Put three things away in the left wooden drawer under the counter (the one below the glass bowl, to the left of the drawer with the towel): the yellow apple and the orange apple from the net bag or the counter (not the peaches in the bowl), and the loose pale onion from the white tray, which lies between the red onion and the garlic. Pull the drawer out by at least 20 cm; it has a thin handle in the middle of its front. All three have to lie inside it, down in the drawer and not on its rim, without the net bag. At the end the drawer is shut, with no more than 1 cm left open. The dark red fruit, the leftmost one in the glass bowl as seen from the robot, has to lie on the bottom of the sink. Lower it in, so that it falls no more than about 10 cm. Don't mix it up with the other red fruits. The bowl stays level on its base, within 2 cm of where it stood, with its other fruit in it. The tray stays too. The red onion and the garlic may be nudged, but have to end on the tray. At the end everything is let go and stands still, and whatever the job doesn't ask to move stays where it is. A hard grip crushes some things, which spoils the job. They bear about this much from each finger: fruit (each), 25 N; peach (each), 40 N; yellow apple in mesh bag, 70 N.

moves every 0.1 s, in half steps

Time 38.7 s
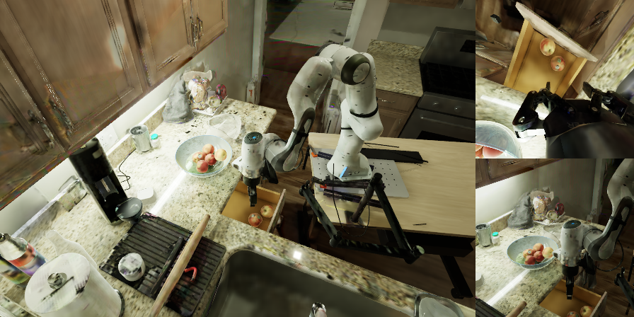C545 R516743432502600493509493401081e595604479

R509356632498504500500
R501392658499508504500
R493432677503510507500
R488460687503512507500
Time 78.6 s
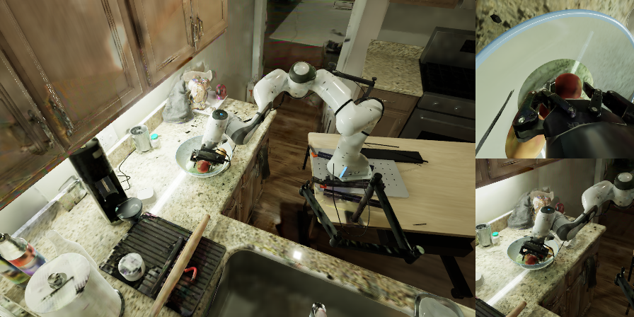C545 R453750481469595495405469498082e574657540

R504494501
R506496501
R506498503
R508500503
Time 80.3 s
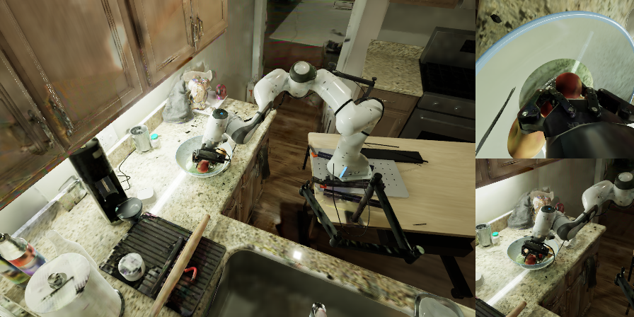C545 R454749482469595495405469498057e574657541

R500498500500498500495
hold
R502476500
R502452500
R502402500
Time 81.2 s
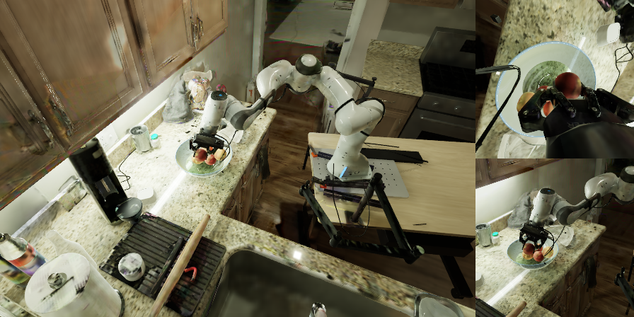C545 R454723478469595491405469498054e578649542

R555402386494474497500
R567466349490468496500
R572508332489464496500
R569528325484464497500
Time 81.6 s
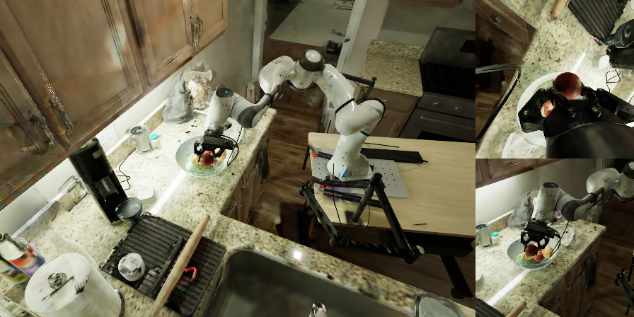C545 R464716457472595485406470485054e577644539

R562530318480464499500
R559528315478464498500
R555526315476462498500
R553526314476462498500
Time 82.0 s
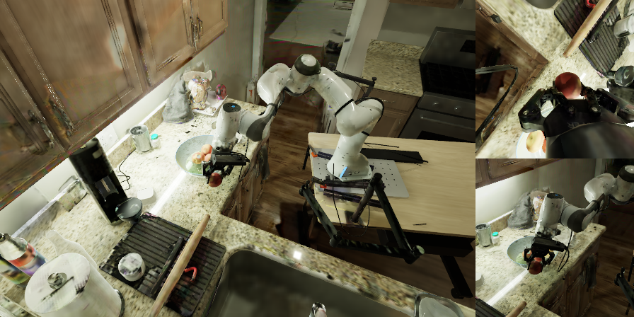C545 R476721431478594473409470470054e572648534

R551528312476462498500
R549530312476464498500
R549530312476464498500
R545530311476464500500
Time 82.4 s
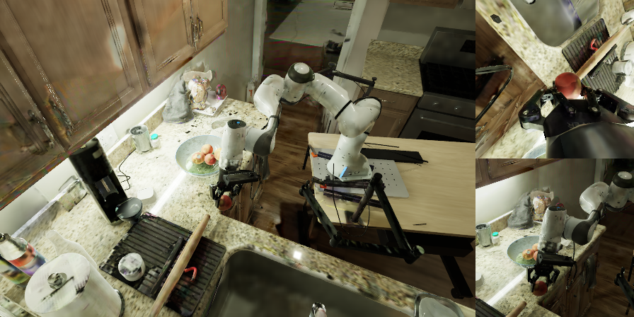C545 R487725404486591461416469456054e565655526

R541530310476466500500
R537530310476466500500
R535532309476466498500
R532532317478468498500
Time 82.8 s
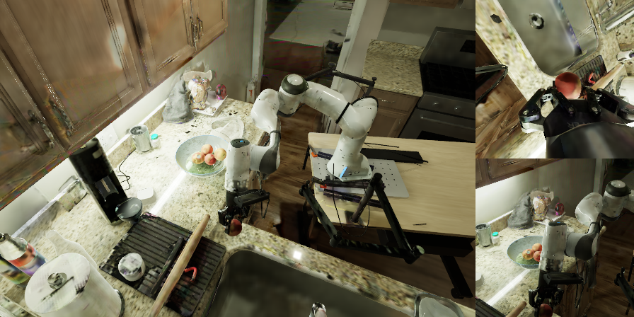C545 R498729377495587451425465444054e559663513

R529532324478470498500e469550375
R519526359480476499500e480534393
R507520390484482499500
R489510435490490500500
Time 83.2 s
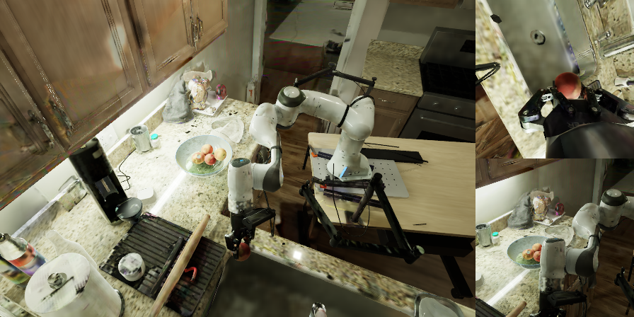C545 R505733357503584445432461437054e555668500

R480502466494496501500
R474500483
R477500490
R482502489
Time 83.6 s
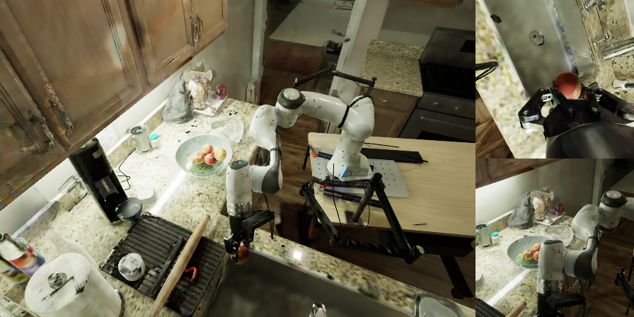C545 R504733355504583445434461437054e555669497

R484502487
R486502487
R492504490
R495502493
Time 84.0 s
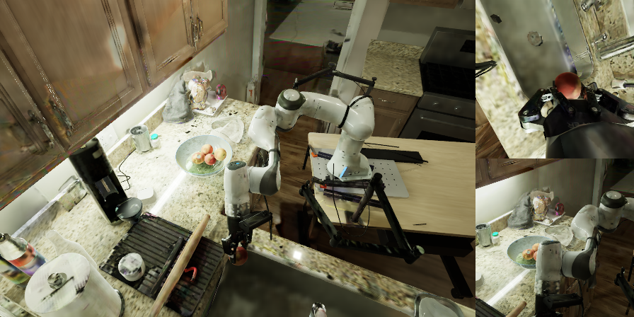C545 R502733354504582443433460437054e555669496

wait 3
R501500504
R501500504
R501500504
R501500504
R501500504
R501500504
R501498504
R505524497506496503500
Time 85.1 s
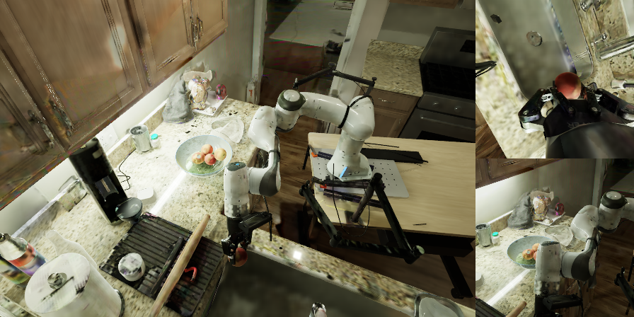C545 R502734353504582443433460437054e555669495

R506550491509492508500
R509590481518488513500
R508618469523484518500e500506419
R505634458526482523500e504510397
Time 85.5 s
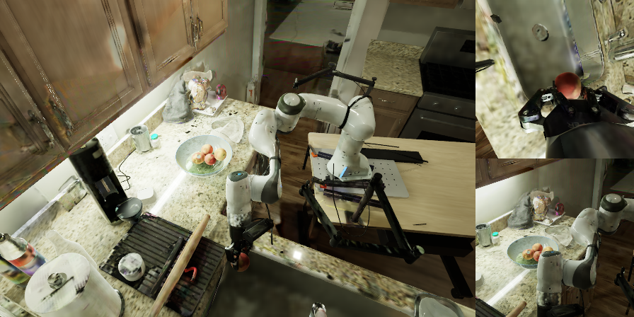C545 R505746352504586449439462430054e555671490

R500638453528480527500
R496636453529480530500
R496634455531478530500
R496638455530478528500
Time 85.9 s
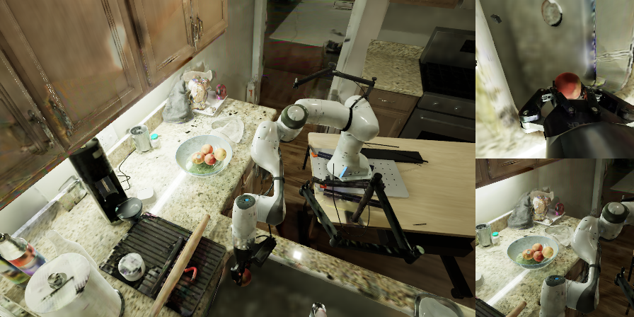C545 R506766347498592462451466420054e557674475

R500644455530478528500
R504652456530478526500e550570367
R507662459530478524500e565584363
R509642463525482519500
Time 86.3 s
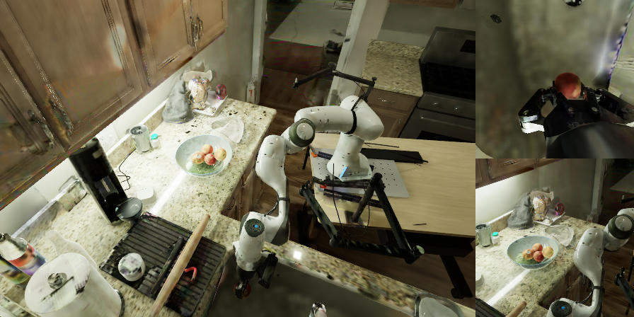C545 R507784342489596475465473411054e562680459

R508620465520486514500
R508586477513492508500
R506562491508496503500
R506548503506498499500
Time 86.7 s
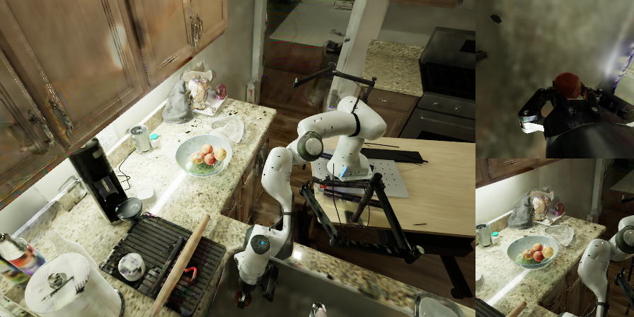C545 R506792338484597479470475408054e568686449

R507540507505498497500
R513538508505498497500
R521540506505498495500
R526538503505498495500
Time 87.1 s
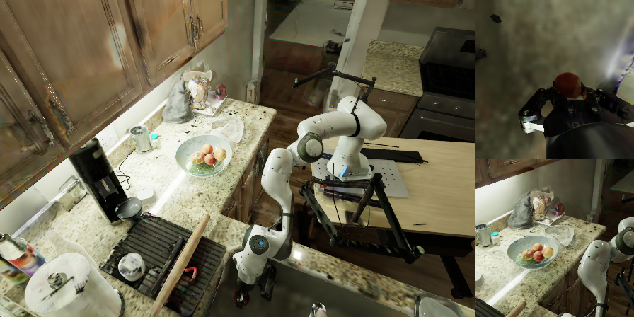C545 R506795339485597480471476407054e568688449

R520528500
R511512498
hold
R496490501
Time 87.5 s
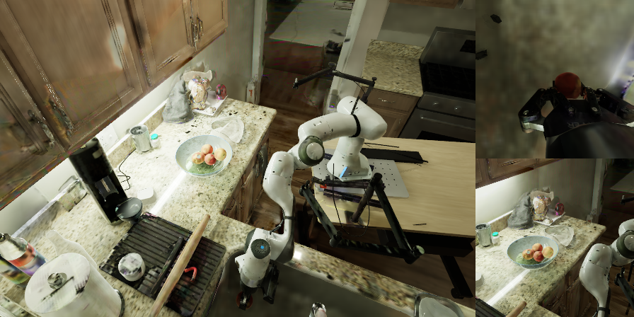C545 R508798338486597481471478407054e570690447

R493490503
R497494504
R499498504
R501498504
R501500504
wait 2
R504498503
R504498501
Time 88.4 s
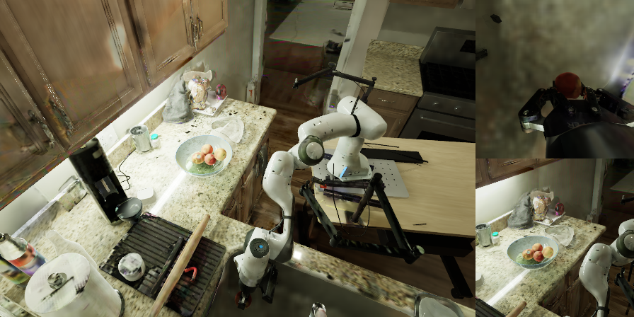C545 R507797339486597481470478407054e570690447

hold
hold
R500496500
R500496500
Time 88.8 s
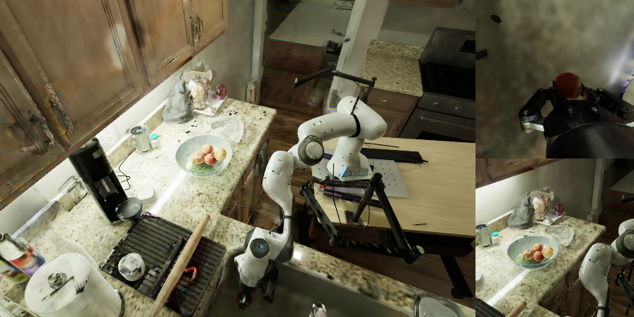C545 R508798339486597481471478407054e569690448

R498496500
hold
hold
hold
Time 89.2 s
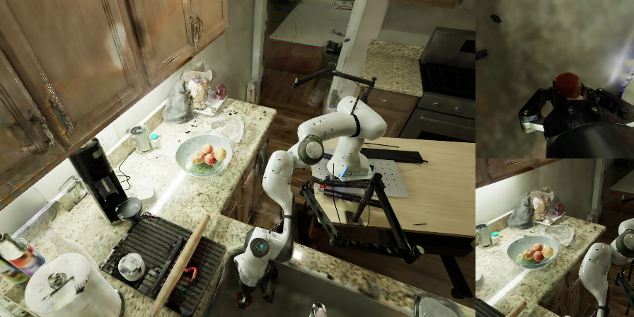C545 R508797339486597481471478407054e569690448

hold
hold
R500502500500502500526
R500500500500502500526
R499478506496506497523
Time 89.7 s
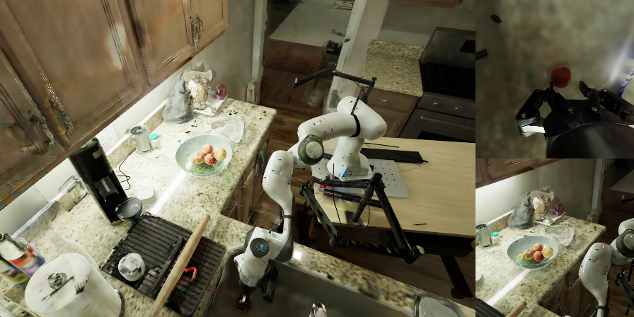C545 R507797339486597481471478407071e569689449

R498456512490508496513
R494412521481514491500e450414566
R492376531474518485500e441392593
R494344546471522481500
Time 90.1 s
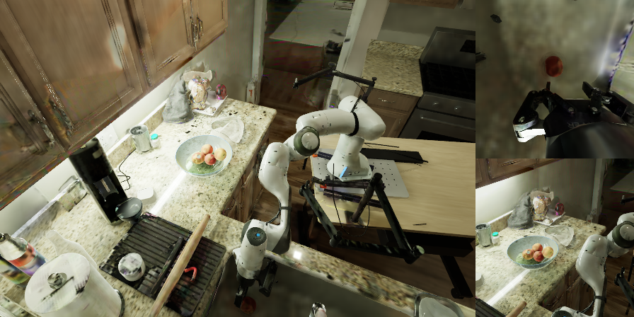C545 R505785339488595472463470412080e564681456

R498328559469524478500
R506330556469522478500
R515340551471522479500
R520374538477516482500
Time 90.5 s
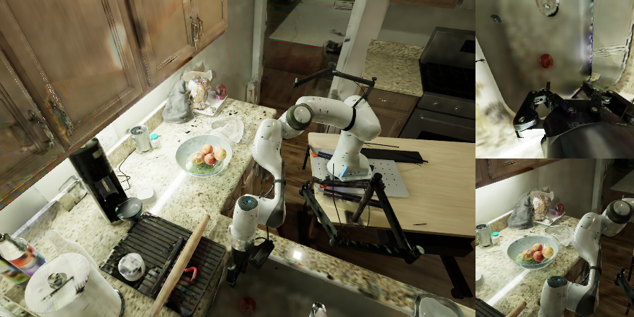C545 R501761347492591460450461422080e557666473

R520404524480514484500
R519442507486508489500
R515468497491506492500
R508482489493504495500
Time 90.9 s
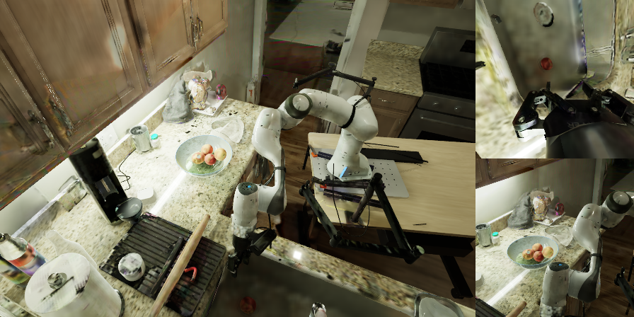C545 R504753351494590456446460426080e556661481

R503486484494502497500
R497484485494502499500
R493482484494502499500
R492484488
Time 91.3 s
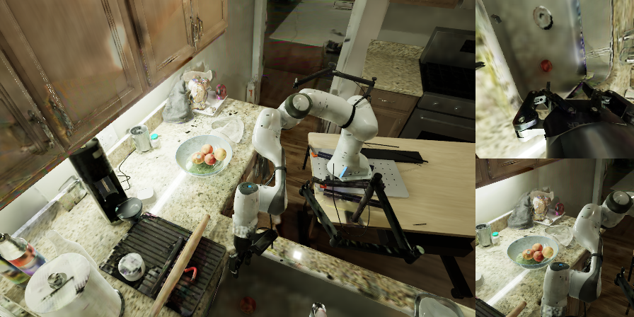C545 R505752350495589455445460427080e556660481

R492488490
R493494495
R493498495
R495502495
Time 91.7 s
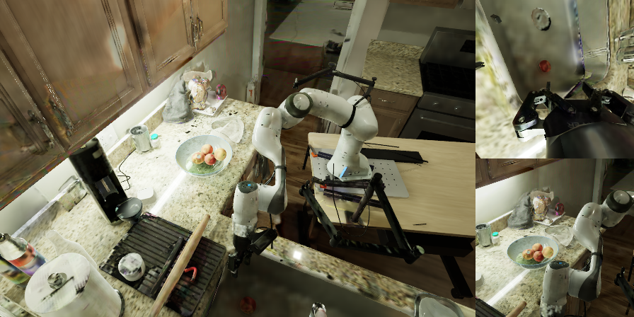C545 R504750350495588454444459428080e556660481

R497504495
R496504497
R496504499
R498506500
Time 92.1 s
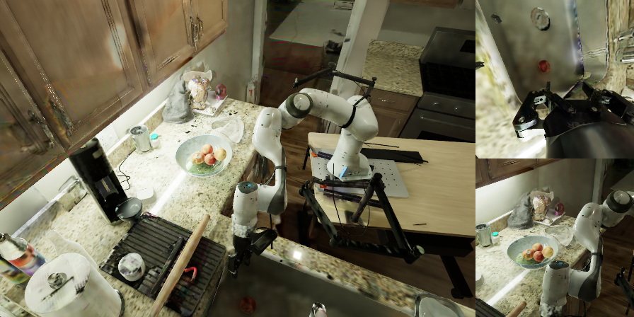C545 R504750349495588453445459428080e557660480

R498506502
R500508502
R500506500
R500504500
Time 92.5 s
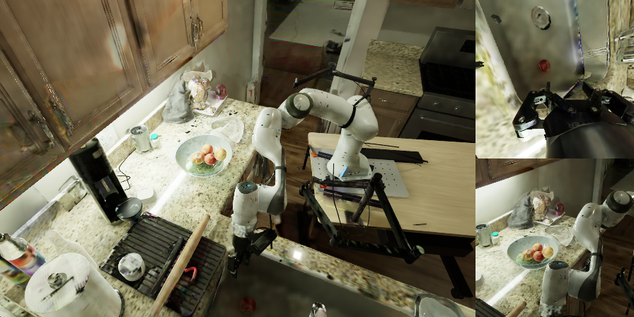C545 R504751349495589454445459427080e557660480

hold
hold
hold
hold
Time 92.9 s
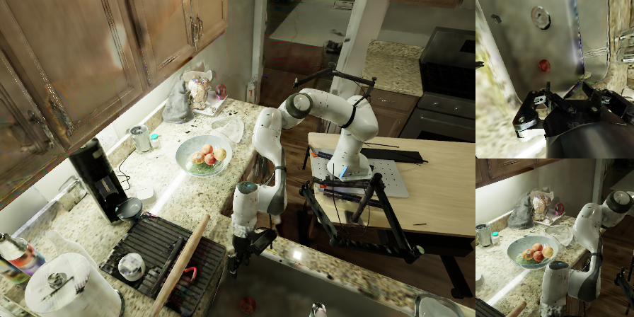C545 R504751349495589454445459427080e557660480

hold
hold
hold
hold
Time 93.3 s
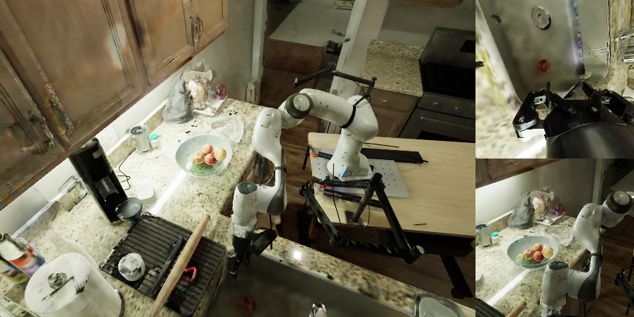C545 R504751349495589454445459427080e557660480

hold
hold
hold
hold
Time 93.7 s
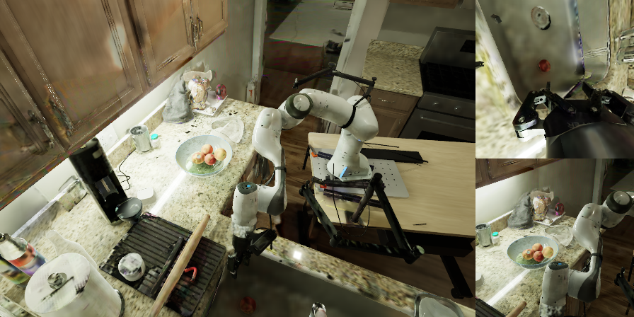C545 R504751349495588454445459427080e557660480

done
